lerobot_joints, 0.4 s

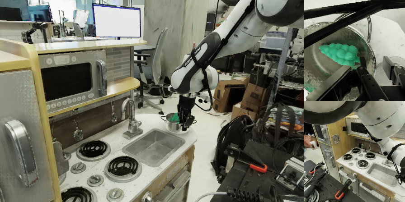R joints -28 72 -1 -69 0 145 -83, 651 -348 47, 6 -4 -100, -82 56 -7, 30. Camera 233 397 496, 59 -72 -36, -76 -65 4
{"j1.pos": -27.8, "j2.pos": 71.8, "j3.pos": -0.6, "j4.pos": -69.2, "j5.pos": -0.2, "j6.pos": 145.4, "j7.pos": -83.2, "grip.pos": 36}

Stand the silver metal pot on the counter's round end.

{"j1.pos": -28.2, "j2.pos": 70.9, "j3.pos": -0.3, "j4.pos": -70.0, "j5.pos": -0.1, "j6.pos": 145.6, "j7.pos": -83.6, "grip.pos": 36}
